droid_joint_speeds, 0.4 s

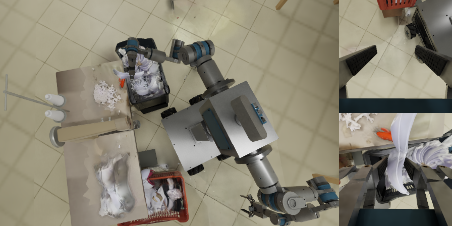R joints 104 -59 -61 -96 22 110 -3, 355 -612 70, 19 -9 -98, -37 -93 1, 42. L joints -13 -65 64 -105 -86 31 79, 0 613 -104, 34 -16 -93, -43 -90 -1, 91. Torso joints 29. Base. Camera 306 -41 1394, -7 -14 -99, -90 43 0

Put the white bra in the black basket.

[-0.15, -0.05, 0.05, -0.19, 0.04, 0.04, 0.04, 1.00, 0.00, 0.00, 0.00, 0.00, 0.00, 0.00, 0.00, 0.00, 0.000, 0.000, 0.000, 0.000]
